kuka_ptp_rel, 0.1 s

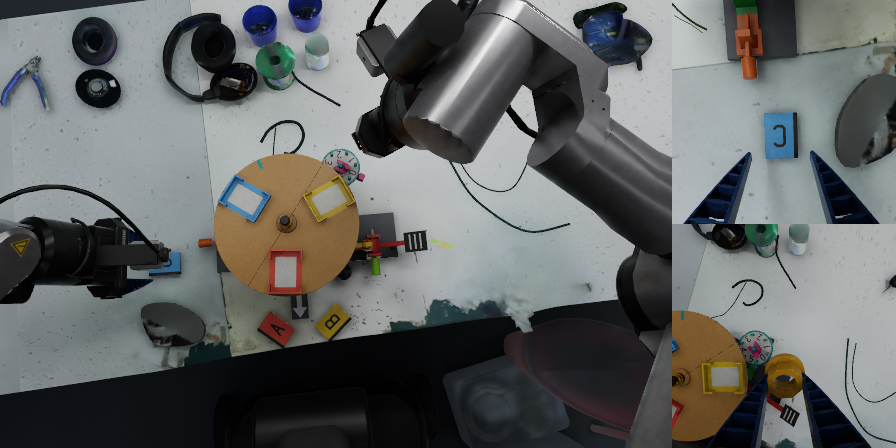R joints -67 -55 46 -94 -72 85 -63, 462 -152 240, 22 15 -96, 41 -91 -5, 32. L joints -51 68 -72 -86 -81 -50 -16, 346 263 52, -1 -33 -94, -100 5 -1, 57. Camera 241 -57 859, 17 -2 -99, -11 -99 0

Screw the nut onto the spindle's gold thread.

R: PTP_REL {A1 -1.44, A2 0.46, A3 0.50, A4 -0.06, A5 -0.32, A6 0.42, A7 -4.25}
R: GRIP(19.5)
L: GRIP(56.8)
